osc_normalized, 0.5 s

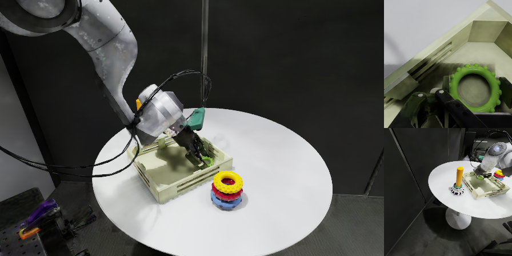R 691 -36 15, 39 -47 -79, -78 -62 -1, 65. Camera 187 -489 531, 60 64 -48, 72 -69 0

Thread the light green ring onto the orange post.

[-0.198, 0.419, 0.485, 0.000, 0.000, 0.000, 0.42]
